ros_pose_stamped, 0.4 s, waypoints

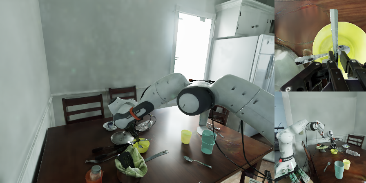R 696 -138 71, -25 -44 -86, -88 48 1, 18. Camera 190 546 622, 59 -77 -24, -79 -61 3
pose: {position: {x: 0.6963, y: -0.1375, z: 0.0713}, orientation: {x: 0.493, y: -0.829, z: 0.132, w: 0.228}}
gripper: {position: 0.0183}

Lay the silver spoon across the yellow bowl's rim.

pose: {position: {x: 0.6980, y: -0.1358, z: 0.0732}, orientation: {x: 0.493, y: -0.829, z: 0.135, w: 0.226}}
gripper: {position: 0.0251}
